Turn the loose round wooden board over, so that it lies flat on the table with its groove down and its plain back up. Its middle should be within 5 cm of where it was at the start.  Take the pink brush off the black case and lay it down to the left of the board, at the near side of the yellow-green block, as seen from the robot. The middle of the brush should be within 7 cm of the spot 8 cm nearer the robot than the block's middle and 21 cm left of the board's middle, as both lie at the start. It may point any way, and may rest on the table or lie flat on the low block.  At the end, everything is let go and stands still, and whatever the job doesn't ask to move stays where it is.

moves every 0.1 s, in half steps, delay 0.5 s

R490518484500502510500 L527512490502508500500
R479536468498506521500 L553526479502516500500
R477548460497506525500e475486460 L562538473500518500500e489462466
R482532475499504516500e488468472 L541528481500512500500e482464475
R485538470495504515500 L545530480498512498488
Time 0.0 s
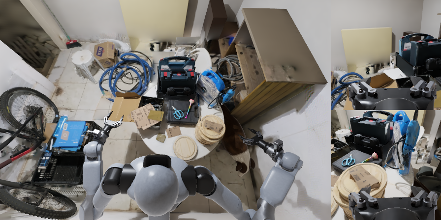C565 R639736324462557573588499547090e616710198 L419736358530526592595498469090e400745202

R476542464494504522500 L555530478500516500488
R474548463495506524500 L564534474500518500492
R482532475497504515500e490476482 L543526483500512500500
R480530476497504517500e494468483 L545524482498512498488
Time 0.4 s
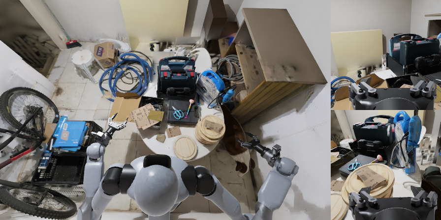C565 R636742318457552574589512544090e612710193 L429741354540524589591500459090e399741198

R474542467494504522500 L555528480498516500488
R473552461493506524500 L564530476498518500492
R483532477495504515500 L541522483498512500500
R481528479495502515500e501480494 L543522483498512500487
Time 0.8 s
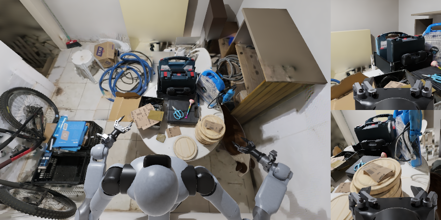C565 R631749312452547575588525541090e609709189 L439745350549523584587500450078e398738196

R474534473496504521500e501478494 L557526480498516502487
R469552462491506524500 L569528477498518500492
R482534475493504516500 L542516487498512500500
R481530479495502515500 L542516485498512500488
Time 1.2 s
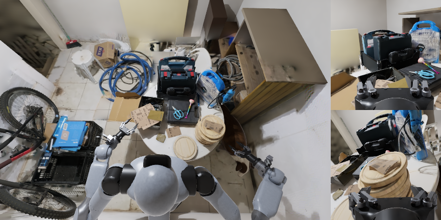C565 R626757306448543574585538537090e606706186 L450750346557524579581500441067e396737197

R470534476494504522500e502490500 L557522482498514502488
R465546469493506526500e502488498 L569526477497518503492
R480532476495502513500 L542514487496512501500
R479530480493502514500 L541516489496510501487
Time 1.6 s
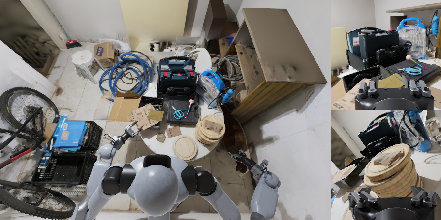C565 R621764300445538574579551533090e606704185 L460754342564525572575500434055e394737199

R470536476492504520500 L556524484497514503487
R463544471493504524500 L566526482497516505492
R461544471491504524500e503502503 L564528484497516505486
R460544474491506524500e507498505 L566530486497516503488
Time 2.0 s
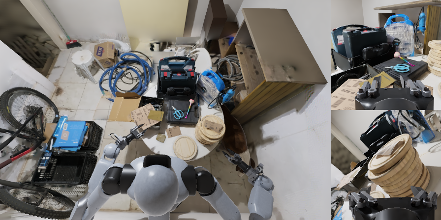C565 R616770296442532575572562530090e605704184 L471758339571527565568500427043e391738203

R459546472490504522500 L561532487497514505492
R459546472491504524500 L559536489497512505487
R458542476491506524500 L561538491495512505489
R460542478490504522500 L558536492495512505494
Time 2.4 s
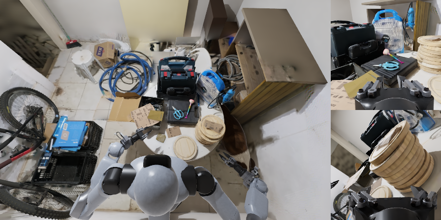C565 R609777291439526575562574524090e604705184 L483763336576530557560500420027e390741209

R457542479490504522500e499518504 L556534496497512505500
R453542479491506524500e497520505 L558540496495510505500
R455540479492504522500 L553536497495510505500
R453540481492506522500 L551536497497510505500
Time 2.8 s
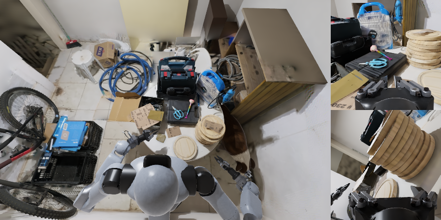C565 R601786286438521575549585517090e604707184 L495771333580535549552500415009e390746218

R450542484490508522500 L551542501497508507500
R453538483492506520500 L549540498495506505500
R452536488492506520500e491526504 L545538501497506505500e517520541
R453536490492506520500e491524504 L541538501497506507500e515518542
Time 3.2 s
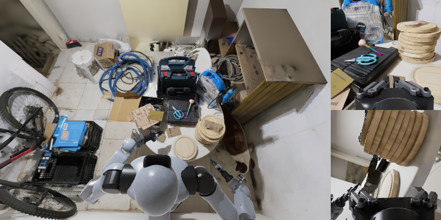C565 R591794281437515576535593511090e602712185 L506778332582540542546500411008e393753226

R452534488494504518500 L537536502497506507500
R472520494496504511500 L525520501
R479516496496504509500 L516518501498502502500
R479516496496502509500 L516518501498502502500
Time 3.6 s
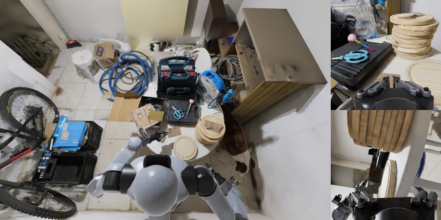C565 R582802279439510579521598504090e599718184 L515786333582544537541500409008e397758234

R477516497498502509500 L517516503498502502500
R483512497497502507500 L513514501
R485510497497502505500e505502505 L510510500498502502500
R487508499499502504500e508500507 L508508500
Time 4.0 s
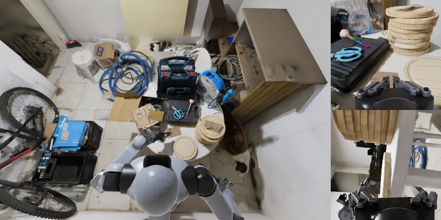C565 R575807277440507580512599499090e596722184 L521791333581547534539501408008e400761239

R487508497 L508506500
R489508498499502504500 L508508498
R489508498 L508510500498502502500
R491506498499502504500 L506506501e499500515
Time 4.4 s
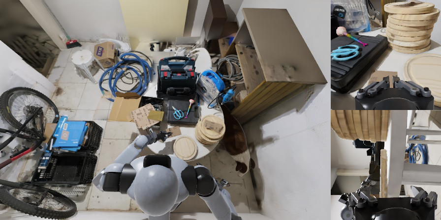C565 R571809276441506581507600497090e595724185 L523794333581549533538500407008e402762241

R496502501 L504502501
Re507496505
Re509496504
hold
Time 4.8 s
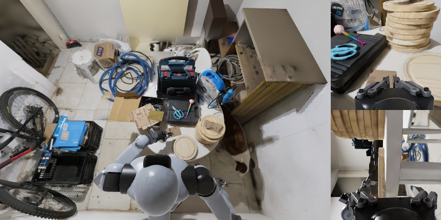C565 R569811276442505581504600497090e595725185 L525796334581550532537500407008e403762242

hold
hold
hold
hold
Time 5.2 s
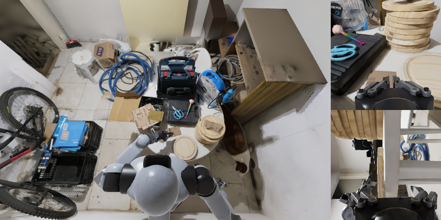C565 R569811276442505582503600496090e595726185 L525795334581550532537500407008e403763244

R498496500 L516524497500502500500
R497492505 L534546495500504500500
R495490505502502502500 L545552482498504498500
R497490505 L546548476500504498500
R497490505502504502495 L538528467500508500500
R497488505502504502495 L530510461498510500500
R495490503502504502484 L527498462500510500500
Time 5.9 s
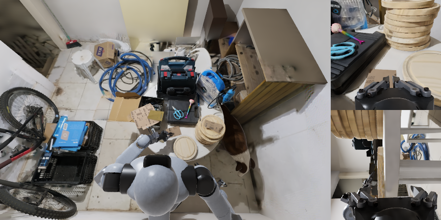C565 R568811276442505581503600496090e595725185 L528800333581550531535501406008e404763244

R497490505502504502486 L530496459500510498500
R498494502500502500491 L522494471500506498500
R500494500500502500485 L519494475500506498500
R500492502502502502487 L520496471500508498500
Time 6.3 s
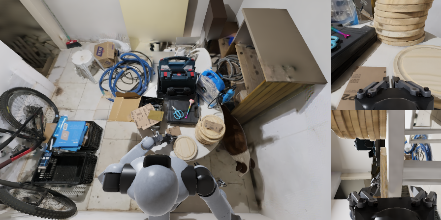C565 R567809278444502583501600498086e594725185 L535807328582550527531500405008e408765244

R498494502502502502491 L520496471500508498500
R498496502 L515496483
R498496502500500500487e507494503 L513494485
R500496502500500500488e509494502 L515494483500504500500
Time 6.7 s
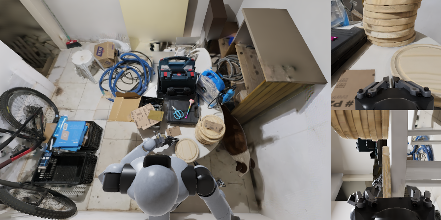C565 R566807278445501583501600499070e593725184 L539807322583550523527500404008e408765245

R498496498500500500491 L515494483
L513494485500504498500
R498498498 L513496485
R500498500 L513496483500504498500
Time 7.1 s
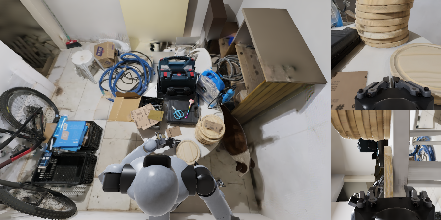C565 R566806279446500584500600500057e593724184 L541807319584550521524501403008e408765245

R500498500500502502500 L511496485
L508496490
L507496494
L507496494
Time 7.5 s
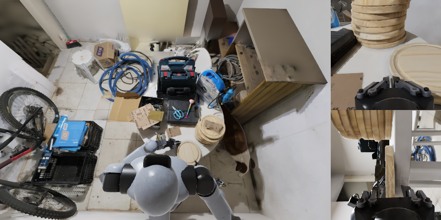C565 R566806279445500584501600500048e594724184 L542807316584550519522500402008e409765245

L507496494
L503498495
L502498498
hold
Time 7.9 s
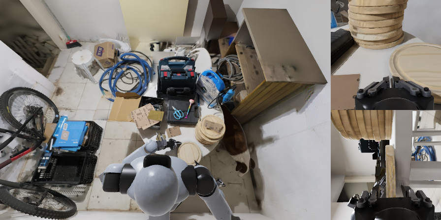C565 R565805279446500584500600500048e594724183 L543807315585550518521500402008e409765245

hold
hold
R500500500500500500482 L485474507502500498500
R500500500500500500482 L470450515503498493500
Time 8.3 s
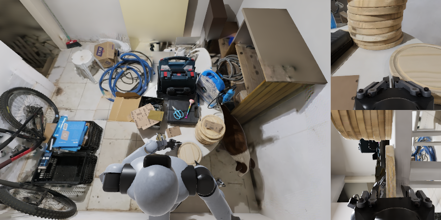C565 R566805279446500584500600500048e594724183 L544807315585550518521500402008e409766244

R500500500500500500488 L458440525503494493500
L471464516
R500500500500500500469 L467464517502494498500
R500500500500500500469 L455458518501492496500
R500500500500500500481 L446452526503492495500
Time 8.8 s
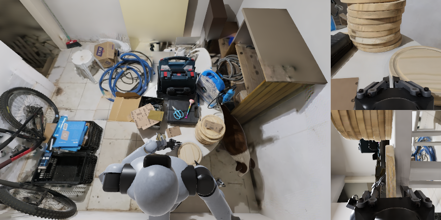C565 R566805279446500584500600500033e594724183 L542801315586547518521500402008e407765244

R500500500500500498482 L446452524503490495500
R500500500500500498482 L442454525503488495500
L447460521503490495500
R488476513502496489490 L447466521503490497500
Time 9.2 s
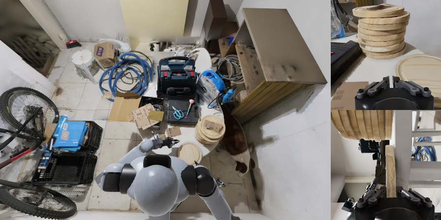C565 R566805279446500584500600500019e594724183 L535792318587544522525499403008e402762241

R477454525504492479490 L445468522503488497500
R470438533505488476490 L445468520503488497500
R478452523506492489490 L466482513502494498500
R479450525510492488490 L464482514502494498500
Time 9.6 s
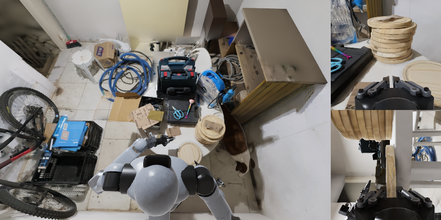C565 R566805279446500584500600500019e594722183 L525783322587540528531499405008e396757236

R474446532510492478490 L452476516502490498500
R471434537510490478490 L447474520502488500500
R466432540512490479490 L447472520503488497500
R466434542513488477490 L443472520503488497500
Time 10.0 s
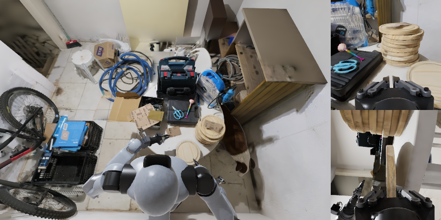C565 R561798284442506581513599502019e596714181 L516777325587537534536500407008e391753231

R470438539514490479490 L448480517502490500500
R470442539516490478490 L450478517502490500500
R466442542515490476490 L446476518502488500500
R471446539514492481490 L452482516504490499500
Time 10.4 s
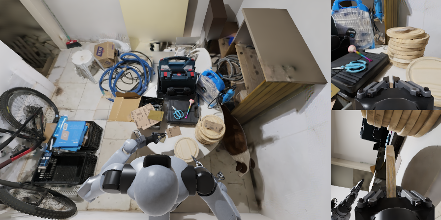C565 R556789290439513578530595507019e598707179 L507771328585534540543499410008e387748226

R470446541516492480490 L454482514504490499500
R469450546517492474490 L446482516502488498500
R471452539517494482490 L458484513502490500500
R470454539519494482490 L456486514502490500500
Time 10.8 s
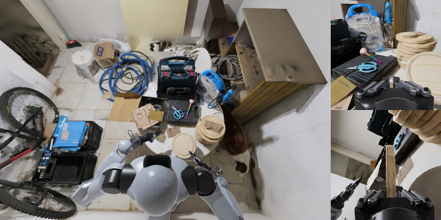C565 R551780298437518575546587517019e599702179 L497766331582532546549499413008e385743221

R470456549521492473490 L450480515502488498500
R474456540517494482490 L462488512502492502500
R474458542519496482490 L464486512502492500500
R471462553523496475490 L454480514502490498500
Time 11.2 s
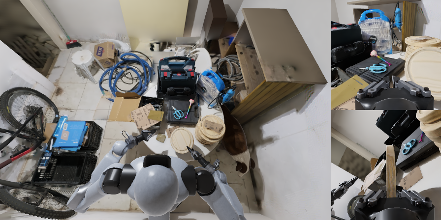C565 R546772306436521574558577528019e600702179 L488762333580530553555500417008e383738215

R473462538517494486490 L466488511502492500500
R473466534517494484490 L468490511502492502500
R473470547523496473490e509538521 L458484513502490500500
R468460550529494471490e509542525 L452482514502488498500
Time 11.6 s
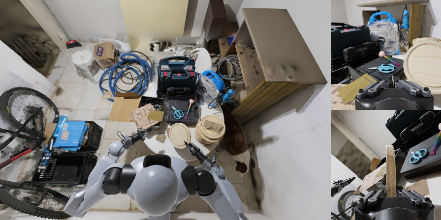C565 R542768314439525575569562536019e602704181 L481759335577528558560500420008e383735210

R468462544529494473490 L454484514502488500500
R475470534527494472490 L458486513502490500500
R475474528527494472490 L460484513504492499500
R478478519529492471490 L460488513502492500500
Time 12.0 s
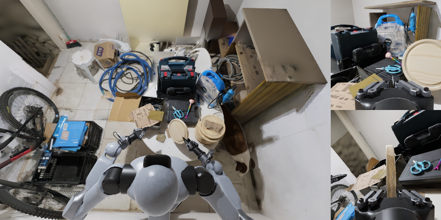C565 R538763323441526576578543546019e604710185 L473756337573527562565500424008e384733206

R480480512529492473490 L461490510502490500500
R487486505527492474490 L465490509502490500500
R489490498527492474490 L467492509502492500500
R494496491527492474490 L470490511502494500500
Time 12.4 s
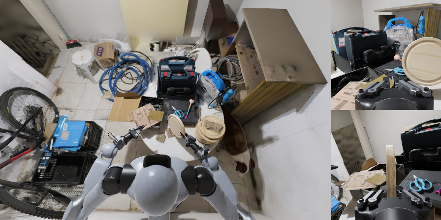C565 R534760330444525579583515554019e606716189 L465752339570525567570500428008e387731202

R494502483527492474490 L471492508500494500500
R499508476527494474490 L475494507500494500500
R502510469527494474490 L477494507502494500500
R506514462528492476490 L479494507
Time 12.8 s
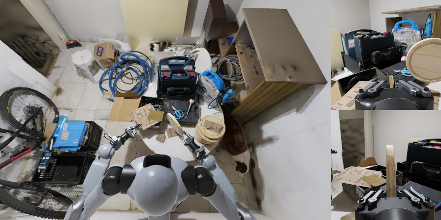C565 R532759331444521580580486559019e606717190 L459751341566524572574500432008e389731199

R509518457528492476490 L481496506500496500500
R515524454527494474490 L483498506
R518524451528496476490 L485498505500496500500
R524530450528498476490 L485498505
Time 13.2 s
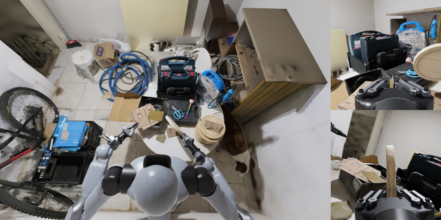C565 R532761327444516581570458557019e604715187 L455749342563523574576500435008e390731197

R528536449528498476490 L487498505
R532538450524498477490e473492481 L489500504500496500500
R537540453522500477490e490490490 L493500504
R523530462515500485490 L494500501
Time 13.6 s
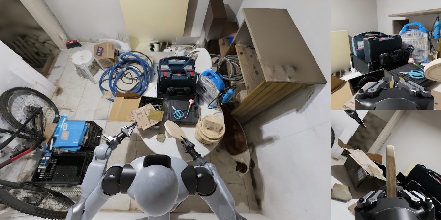C565 R534765317442510581556434549019e596713180 L452748343562522575577500436008e391731197

R525530466514502487490 L494500501
R533532462519500482490e509496504 L495500503
R536536466517502482490e534490513 L497498503
R532540460515500483490
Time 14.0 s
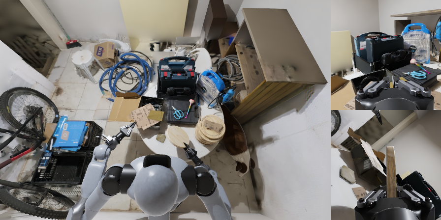C565 R540774306441506581541416535019e588713175 L450748343561522576578500437008e391731196

R534542458515500483490
R541544463515502483490e535500519
R528528480510502490490e551492528
R521532475508500490490
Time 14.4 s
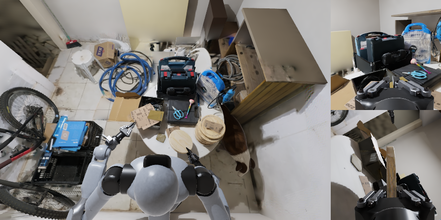C565 R546781299443503582530408524019e587713174 L450748343561522576578500438008e391731196

R530534469512502487490
R541546465513504483490e511516514
R530532477510502488490e515510515
R524528478506500491490
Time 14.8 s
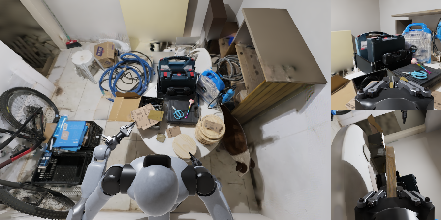C565 R553789292444503583518403516019e591713177 L450748343561522576578500438008e391731196

R524524480509502492490
R525526482507502492490
R520520488505502493490
R516514490505502495490
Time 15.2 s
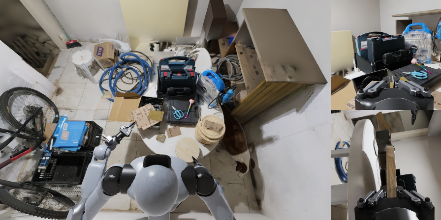C565 R560797285445502584508401508019e594715179 L450748343561522576578500438008e391731196

R513508493
R511508494503500497490
R509504496
R506502499503502497490
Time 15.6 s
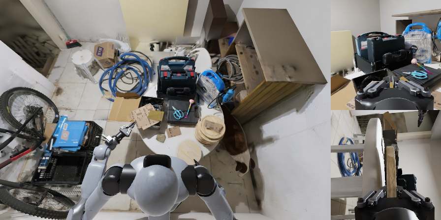C565 R564802281446502584502400503019e594718181 L450748343561522576578500438008e391731196

R502504502
R498506502
R498508502
R498504502
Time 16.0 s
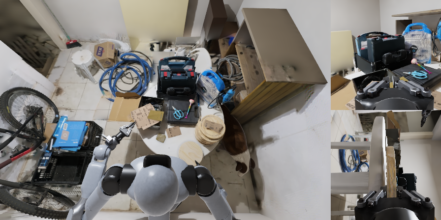C565 R567805279447501585500400502019e594720181 L450748343561522576578500438008e391731196

hold
hold
hold
R500500500500498500522
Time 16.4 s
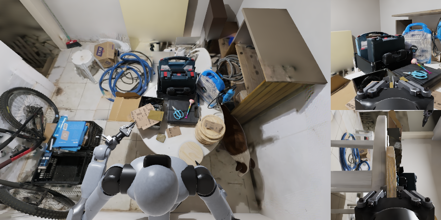C565 R567806279448500585499400500019e593722182 L450748343561522576578500438008e391731196

R500500500500498500522
R500500500500500500518
R500500500498500500505
hold
hold
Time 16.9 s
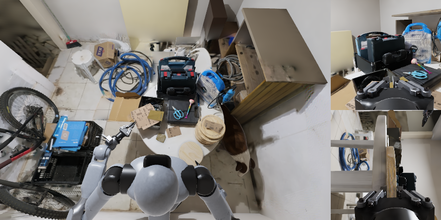C565 R567806279447500585499400500021e593722182 L450748343561522576578500438008e391731196

hold
R514500479
R528500459
R535502445
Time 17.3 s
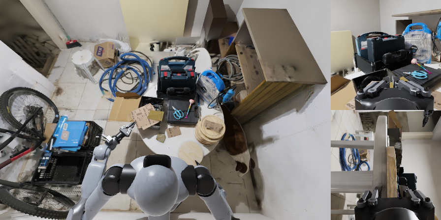C565 R567807279447501585499400501040e593722182 L450748343561522576578500438008e391731196

R535498443
R533482474
R532468507
R508472529
R482490532
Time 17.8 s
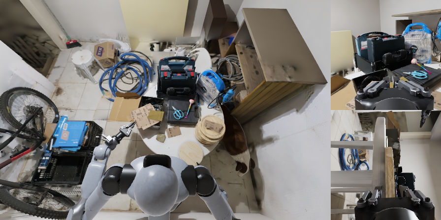C565 R571805273447500585500400500040e594720182 L450748343561522576578500438008e391731196

R471498535
R469498537
R471496537
R476496530
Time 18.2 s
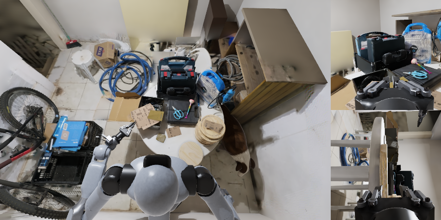C565 R577801272447501585499400501040e596716181 L450748343561522576578500438008e391731196

R481496525
R489498515
R490498512
R488500513
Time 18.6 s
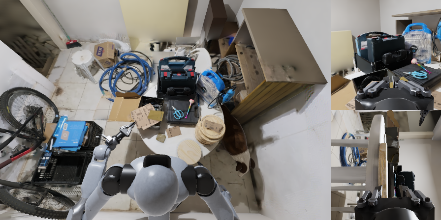C565 R571801279447502585499400501040e596716181 L450748343561522576578500438008e391731196

R486498513
R488498513
R490500512
R491500514
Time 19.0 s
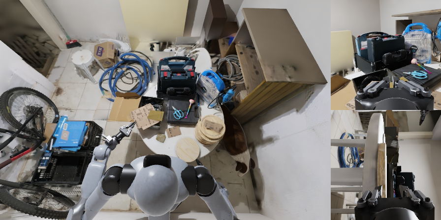C565 R569801282447501585499400501040e595717181 L450748343561522576578500438008e391731196

R492498510
R493498506
R497500503
hold
